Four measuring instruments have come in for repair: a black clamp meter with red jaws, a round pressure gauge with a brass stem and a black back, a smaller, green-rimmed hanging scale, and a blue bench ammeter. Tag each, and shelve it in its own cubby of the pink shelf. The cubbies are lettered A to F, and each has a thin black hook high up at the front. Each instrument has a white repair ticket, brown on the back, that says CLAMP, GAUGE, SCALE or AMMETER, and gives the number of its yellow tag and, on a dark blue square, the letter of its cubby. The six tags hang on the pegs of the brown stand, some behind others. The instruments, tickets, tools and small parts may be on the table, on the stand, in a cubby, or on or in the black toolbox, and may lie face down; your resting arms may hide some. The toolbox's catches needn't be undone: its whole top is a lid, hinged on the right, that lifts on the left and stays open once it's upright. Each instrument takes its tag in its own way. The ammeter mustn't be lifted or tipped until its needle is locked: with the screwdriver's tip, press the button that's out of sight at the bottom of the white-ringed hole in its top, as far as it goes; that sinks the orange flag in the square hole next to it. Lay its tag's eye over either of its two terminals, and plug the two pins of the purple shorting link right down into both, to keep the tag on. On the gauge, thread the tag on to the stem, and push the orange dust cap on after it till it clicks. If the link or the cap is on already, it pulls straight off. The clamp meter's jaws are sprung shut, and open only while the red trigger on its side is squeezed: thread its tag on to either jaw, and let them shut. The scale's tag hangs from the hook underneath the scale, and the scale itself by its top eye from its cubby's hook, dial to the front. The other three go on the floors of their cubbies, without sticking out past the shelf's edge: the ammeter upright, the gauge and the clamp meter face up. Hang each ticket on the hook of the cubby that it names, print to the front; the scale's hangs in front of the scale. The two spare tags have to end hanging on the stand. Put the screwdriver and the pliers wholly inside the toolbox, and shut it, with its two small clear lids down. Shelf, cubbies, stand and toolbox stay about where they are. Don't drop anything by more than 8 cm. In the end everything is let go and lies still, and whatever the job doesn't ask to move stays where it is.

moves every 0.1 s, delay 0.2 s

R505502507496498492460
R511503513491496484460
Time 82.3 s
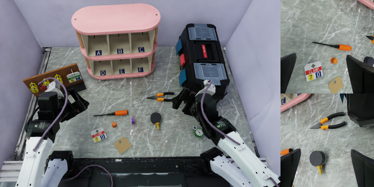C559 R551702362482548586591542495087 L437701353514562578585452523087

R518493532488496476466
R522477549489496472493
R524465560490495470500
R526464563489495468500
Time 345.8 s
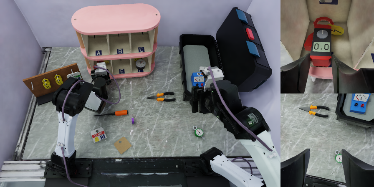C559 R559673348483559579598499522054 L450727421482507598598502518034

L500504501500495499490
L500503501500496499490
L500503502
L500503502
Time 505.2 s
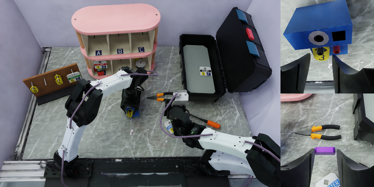C559 R541712366497528596600498504036 L492734363500600499599500488036

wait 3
L502487509504499500500
L503475517509499500500
L488465520516497501505
L472459520523495503505
L449460518532492505500
L437459524541490505500
R489497502503503504490 L430463532548490505500
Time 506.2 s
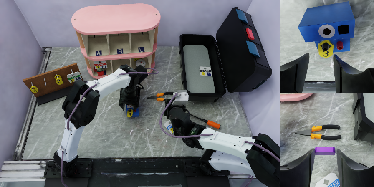C559 R541712366497528596600498504036 L484728363494599513599507491040

R478494505505506508490 L429467539551490507500
R457501504504504507490 L430470541552489508500
R440504503503502505490 L430469542552488508500
R428506502503500504490 L436468541551489506500
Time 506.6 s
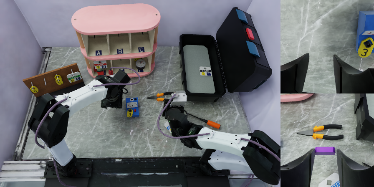C559 R536714366498528596600499503036 L464723365487589545599514502040

R424504502503500505490 L441465540549489505500
R425505503503500504490 L450465537546491504500
R428506502502499504490 L456464535542493503500
R441504501502500503490 L461464531539493503500
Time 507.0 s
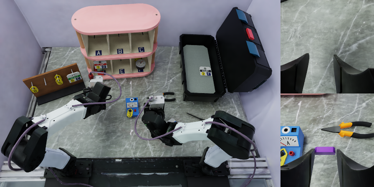C559 R509720366493528596600498508036 L443722371476563574597515518040

R454502500502500503490 L464462528536493502500
R475498500502502502490 L469462525534493502500
R490498500 L472462522531493501500
R499498500 L475463519529494501500
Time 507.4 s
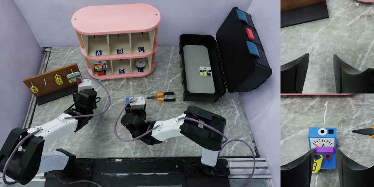C559 R494722367490527596599501510036 L433720375471543585596512527040

L476465516527495501500
L476469513525495502500
L477472512523496502500
L482472513523499501500
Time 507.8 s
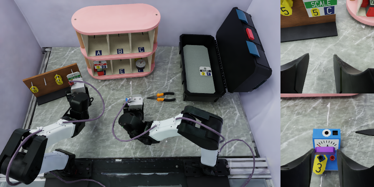C559 R495721367491526596600501509036 L427717378466529590594508533040

R501501498 L485470513524501501500
R501502499 L482469513524502500500
R501502499 L478467512525501500500
L467470510520497501500
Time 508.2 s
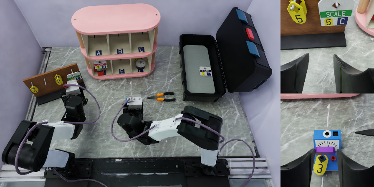C559 R494721367492526596600501508036 L420717380463518591593505536040

L461476507516495503500
L472477504512497503500
L486478503510500503500
L500478503509503503500
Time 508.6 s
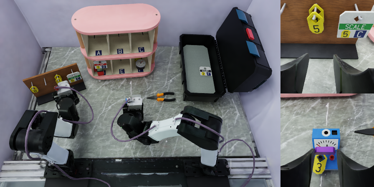C559 R495721367493526596600500508036 L408716382456510589590502544040

L502479502509503502500
L502480502508502502500
L501481501507501502500
L501483501507501502500
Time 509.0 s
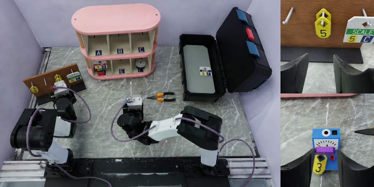C559 R495721367493526596600500508036 L408715382458509590591501542040

L500486500506501502500
L500490500504500501500
L500495500
hold
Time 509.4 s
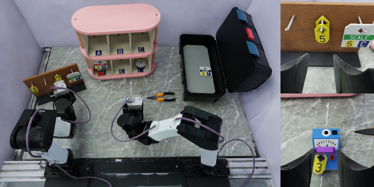C559 R495721367493526596600500508036 L408711383458503591591500542040

hold
L500502500
L499502500
L499502500
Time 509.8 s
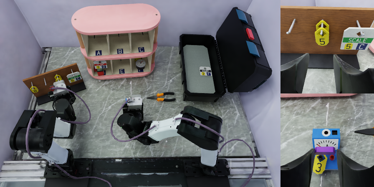C559 R495721367493526596600500508036 L408710383458502591591500542040

L499502500
L500502500
L500502501
hold
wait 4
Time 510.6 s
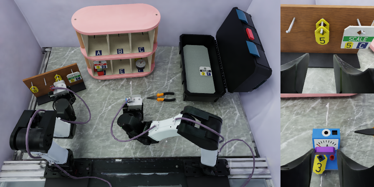C559 R495721367493526596600500508036 L408711383459503591591501541040

hold
hold
hold
hold
hold
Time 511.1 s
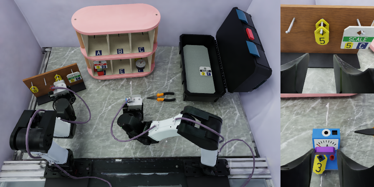C559 R495721367493526596600500508036 L408710383458503591591501542040

hold
R499502500501499502490
R498504500501499504490
R499507499
R503513497500499500490
R506517496499499497490
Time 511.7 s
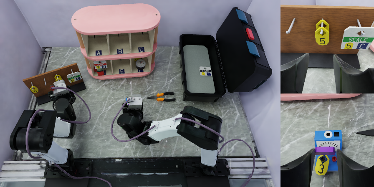C559 R493720367491524597600505508036 L408710383458503591591501542040

R508519495498499495490
R509518495498499495490
R509515496498499495490
R509514496498500496490
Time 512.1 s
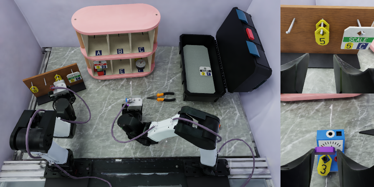C559 R493722367491524597600505508036 L408710383458503591591501542040

R508513497498500496490
R508513497498500496490
R508512497498500496490
R507511497499500497490
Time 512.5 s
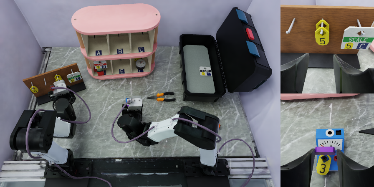C559 R493722367491524597600504508036 L408710383458503591591501542040

R505508497
R503505498
hold
R500498501
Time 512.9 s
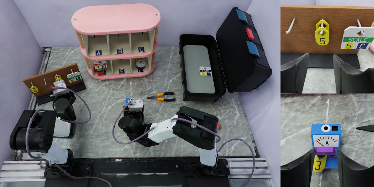C559 R495725366492526596600501508036 L408710383458503591591501542040

R499498501
R499498501
R500498501
hold
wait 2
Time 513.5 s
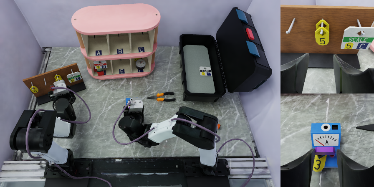C559 R495725366492525596600501508036 L408710383458503591591501542040

hold
R501500500
R501501500499500499490
R501502500
R500503500
R500505500499500498490
R500506500
R500509501499500497490
R499510501499500497490
R499511501498500496490
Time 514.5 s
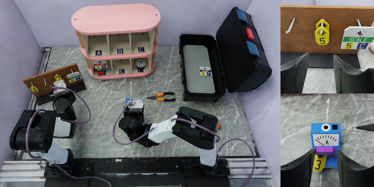C559 R495726366492525596600501508036 L408711383458503591591501542040

R500513500498499495490
R500511500498499496490
R500511499497499495490
R501510499497498495490
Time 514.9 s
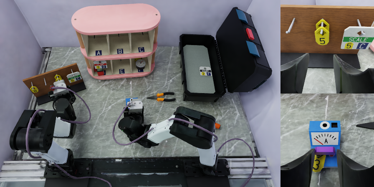C559 R495728366492526596600499508036 L408711383458503591591501542040

R501511498497498494490
R502514497496498493490
R503517496495497492490
R504519496495497491490
R504519496495497491490
R504519496495497492490
R504519496495497492490
R504518496495497492490
R504519496495497492490
R504519496495497491490
R504518496495497492490
R504518496495498492490
R502511498497498495490
R501504499499499498490
R501504499499499498514
R501504499499499498512
R500505499499499498512
hold
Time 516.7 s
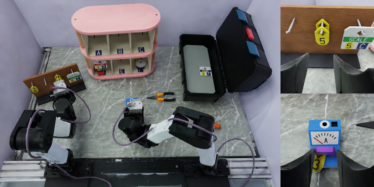C559 R495730365492527596600498509047 L408711383458503591591501542040

R500497500
R500495501
R500494501
R504489495501502500500
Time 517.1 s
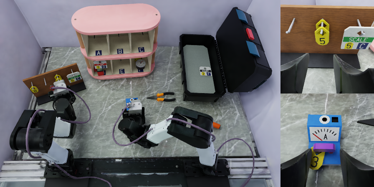C559 R495731365492528596599497510048 L408710383458503591591501542040

R509483488500503498500
R503472483502502503500
R494459481505501509500
R494471485506502510539
R499490489505503507539
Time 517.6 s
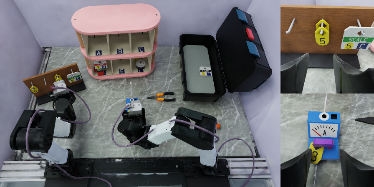C559 R495727361490529595599496511048 L408710383458503591591501542040

R504505492504504504528
R505510493504504504500
R502508495504503504500
R501506496504503504500
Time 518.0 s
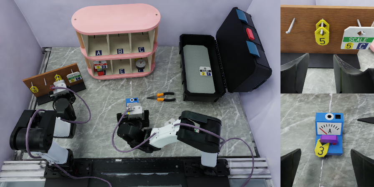C559 R495727357489527596599498512086 L408710383458503591591501542040

R501502498504503504500
R501501498504503503500
R502502497503503502500
R502503497503503501500
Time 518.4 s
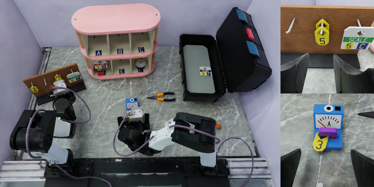C559 R495730356489526596599498512086 L408710383458503591591501542040

R502503497503503501500
R503502498503503502500
R502499499503503502500
R502497500503503503500
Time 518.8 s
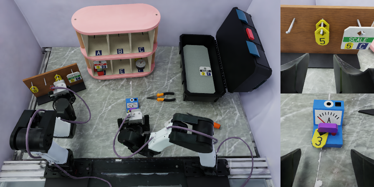C559 R495732355489526596599495513086 L408710383458503591591501542040

R500495501503503504500
R500495501503503503500
R501496501502503503500
R501497500502502503500
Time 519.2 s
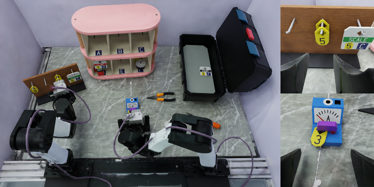C559 R496732355489525596599496512086 L408710383458503591591501542040

R500498500501502502500
hold
hold
hold
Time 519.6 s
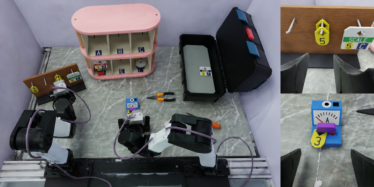C559 R496731355491523597599498510086 L408710383458503591591501542040

hold
hold
R497500504500499500500
R495501509500498501500
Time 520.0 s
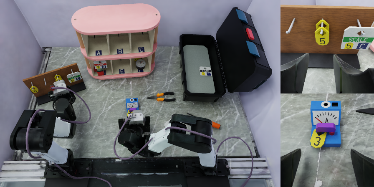C559 R496731355491523597600499509087 L408710383458503591591501542040

R494502512
R493503515
R493503517
R493503518
R491502517500498502500
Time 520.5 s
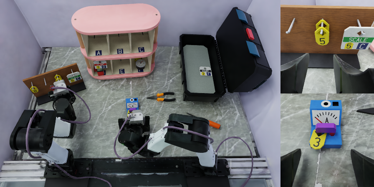C559 R496734358492523597600498509086 L408710383458503591591501542040

R490500515500497502500
R489499513500497503500
R490498512499497502500
R491499512499497502500
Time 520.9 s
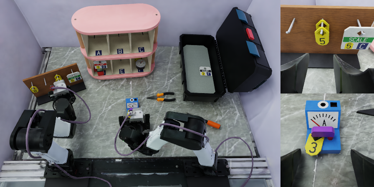C559 R496736361493523597600497508087 L408710383458503591591501542040

R492500513
R494501512499498501500
R493500509
R492497507500497501500
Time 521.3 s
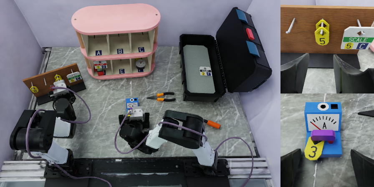C559 R497737363493523597600497508086 L408710383458503591591501542040

R491496506500497502500
R492497505500497502500
R492497505499497502500
R493497505
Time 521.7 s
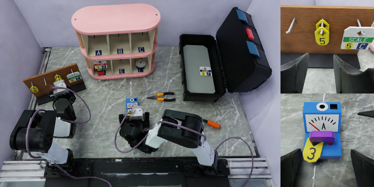C559 R496737363493523597600497508086 L408710383458503591591501542040

R495497504
R497497502
R499498500
R499498500
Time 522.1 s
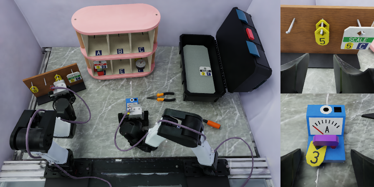C559 R495737365490524597599498510086 L408710383458503591591501542040

R500498500
R500498500
R501498500
R500498500
R500498500
R501498500
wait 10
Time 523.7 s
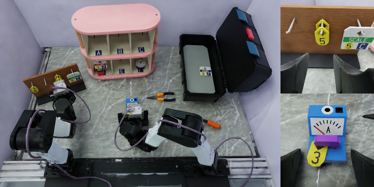C559 R494737365490524597599499511087 L408710383458503591591501542040

hold
hold
R501501500500500499460
R501501500500500499460
R501501500500500499460
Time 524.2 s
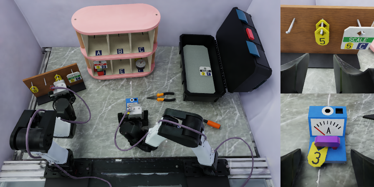C559 R494736365490524597599499511076 L408710383458503591591501542040

R501501499500500500460
R500501500500500500460
R500501500500500500460
R502493499500499495490
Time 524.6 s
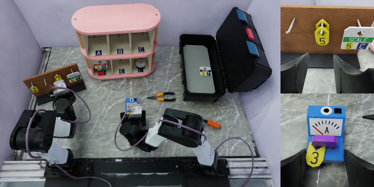C559 R494736365490524597599499511063 L408710383458503591591501542040

R504484498499498491490
R498465506501497493490
R491449514503497498490
R485441526505497500490
R480439536506497499490
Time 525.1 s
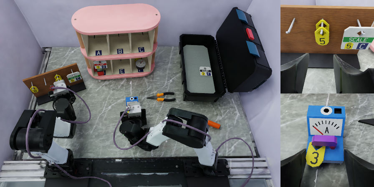C559 R495729365490524597599494512063 L408710383458503591591501542040

R478439540506496498490
R478440540506495497490
R478440539506495497490
R478440538506495498490
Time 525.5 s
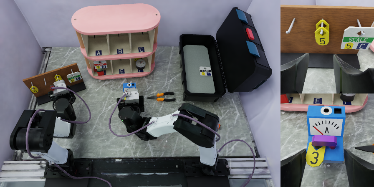C559 R491712377491517598599495510063 L408710383458503591591501542040

R478438538506496501490
R479437537506497504490
R482445531505497504490
R483454525505497504490
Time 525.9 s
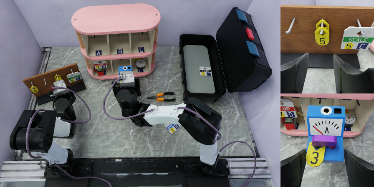C559 R486692391491510599600497509063 L408710383458503591591501542040

R487475514503496501490
R488489507501496499490
R489499504500496498490
R490500503500496499490
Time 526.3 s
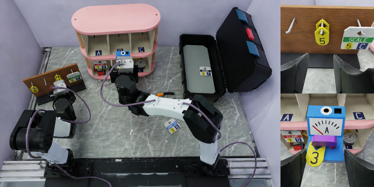C559 R485683395491506599600500509063 L408710383458503591591501542040

R490498503500496500490
R490498503500496500490
R491498504
R494500503
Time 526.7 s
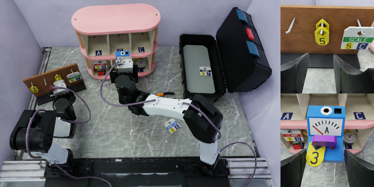C559 R484683395490506599599499510063 L408710383458503591591501542040

R497502502
R499502501
hold
hold
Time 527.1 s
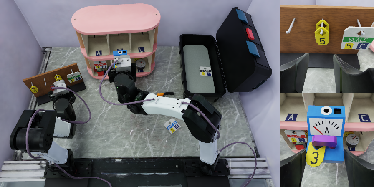C559 R482683396487507599599499513063 L408710383458503591591501542040

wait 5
R499502508
R497505517501499501490
R496507527501499500490
R496509532500499499490
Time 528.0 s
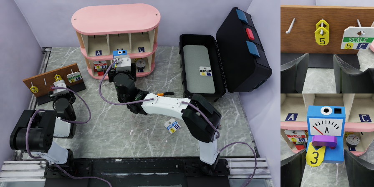C559 R482684399488507599599499513063 L408710383458503591591501542040

R494503533
R492498533
R492497532
R493500533499498499490
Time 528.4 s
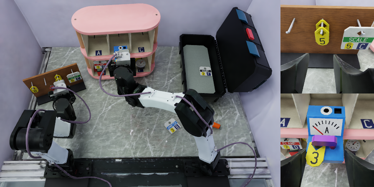C559 R481685410489506599599499511063 L408710383458503591591501542041

R494504533498498498490
R494505531498498497490
R495506521498497498490
R495503516499498499490
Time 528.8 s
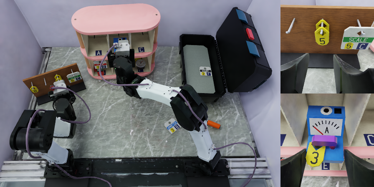C559 R480685420490506599599499510063 L408710383458503591591501542041

R495500513500498500490
R494495513502499501490
R496494513
R498496511502500501490
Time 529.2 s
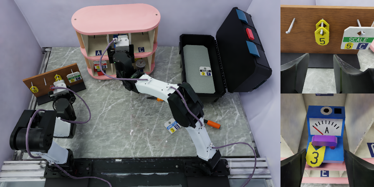C559 R479685426489507599599499511063 L408710383458503591591501542041

R498497507
R498501505
R498504503
R498507504
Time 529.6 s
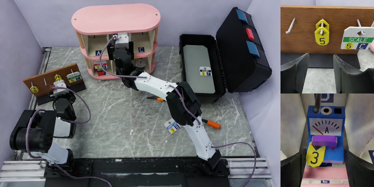C559 R479684429490506599599499510063 L408710383458503591591501542041

R498507504500499500490
R498503503
R498500502
R498500501
